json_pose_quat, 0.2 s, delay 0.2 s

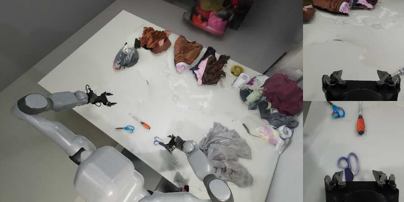R 401 -107 77, -1 56 -83, 100 -2 -2, 75. L 418 412 220, 66 -34 -67, -47 -89 0, 88. Camera 120 -162 1367, 36 25 -90, 57 -82 0
{"right": {"position": [0.401, -0.107, 0.077], "rotation": [0.211, -0.684, -0.668, -0.202], "gripper": 0.075}, "left": {"position": [0.418, 0.412, 0.220], "rotation": [0.095, 0.887, -0.220, 0.394], "gripper": 0.088}}

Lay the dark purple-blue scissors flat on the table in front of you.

{"right": {"position": [0.433, -0.107, 0.132], "rotation": [0.203, -0.683, -0.669, -0.213], "gripper": 0.089}, "left": {"rotation": [0.095, 0.887, -0.219, 0.394], "gripper": 0.089}}
